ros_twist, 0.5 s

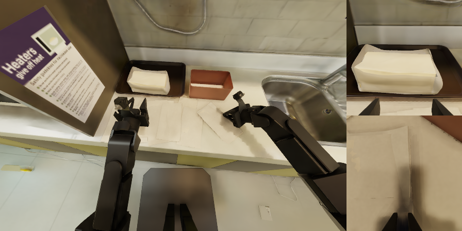R 489 -227 28, 50 42 -76, 59 -81 -7, 9. L 470 159 161, 99 -7 -9, -7 -100 0, 45. Base. Camera 216 26 493, 50 1 -87, 1 -100 0

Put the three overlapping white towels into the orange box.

right_twist: {linear: {x: 0.021, y: 0.018, z: 0.189}, angular: {x: 0.10, y: -0.22, z: 0.50}}
right_gripper: {position: 0.000}
left_twist: {linear: {x: 0.000, y: 0.000, z: 0.000}, angular: {x: 0.00, y: 0.00, z: 0.00}}
left_gripper: {position: 0.045}
cmd_vel: {linear: {x: 0.000, y: 0.000}, angular: {z: 0.000}}
